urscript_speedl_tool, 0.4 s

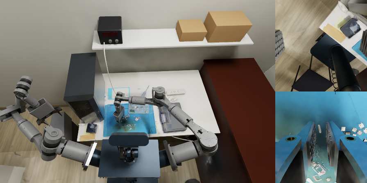R -125 1225 443, 0 100 0, 44 0 90, 13. L -525 918 335, 3 100 -4, 73 0 68, 81. Camera 1243, 1 86 51, 100 -2 0

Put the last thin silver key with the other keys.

speedl(in_tool([0.001, -0.004, 0.034, 0.00, 0.00, -0.19]), a=5) # right
rq_move(213) # right
speedl(in_tool([0.000, 0.000, 0.000, 0.00, 0.00, 0.00]), a=5) # left
rq_move(0) # left
